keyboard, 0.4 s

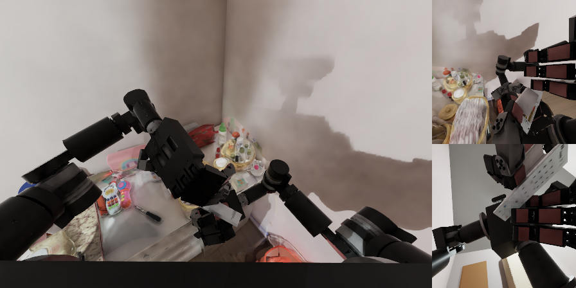R 4 484 201, -63 -77 10, -22 5 -97, 14, tips -26 91 161, -22 130 158, -38 118 106, -36 140 84. L -32 432 266, 4 88 -47, -96 16 23, 55, tips -26 -97 158, -15 -165 175, -32 -174 142, -31 -192 114. Base. Camera 862, 1 73 68, 100 -1 0

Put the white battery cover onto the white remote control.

R> x2 L> a2 f2 s8 x1
